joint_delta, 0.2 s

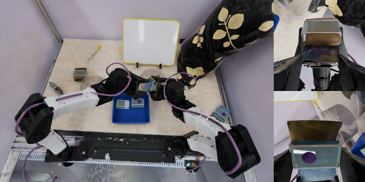R joints 22 62 21 16 2 113, 314 -149 152, 84 32 -44, -51 23 -83, 74. L joints -50 96 61 4 4 -103, 280 -106 183, 48 -71 -51, 51 -25 82, 63. Camera -123 -47 864, 49 -2 -87, -5 -100 0

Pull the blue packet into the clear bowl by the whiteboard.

R501501502499510499460 L505451479474508503498
